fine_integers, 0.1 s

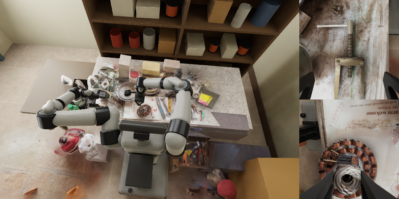R 340 70 123, -22 11 -97, 97 -1 -23, 31. L 323 354 122, 2 -37 -93, -100 -1 -2, 82. Camera -199 -32 1178, 48 2 -88, 7 -100 2
34004,7031,12265,-20766,-20305,1255,3088,32307,35426,12190,20234,-20150,4120,8178

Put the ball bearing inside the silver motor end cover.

34189,7005,12482,-20847,-20228,1276,0,32317,35445,12197,20245,-20156,4114,8263
